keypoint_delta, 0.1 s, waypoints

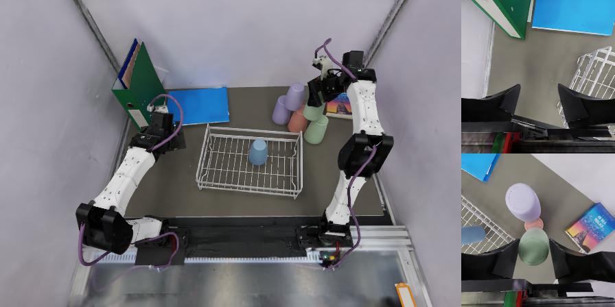R 313 724 656, -41 73 55, 82 3 57, 67. L -272 763 480, -21 73 65, 97 6 24, 86. Camera 944, -3 87 49, 100 4 0

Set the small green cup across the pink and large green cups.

R501503500520499517476496489 L501500500500501500500500500
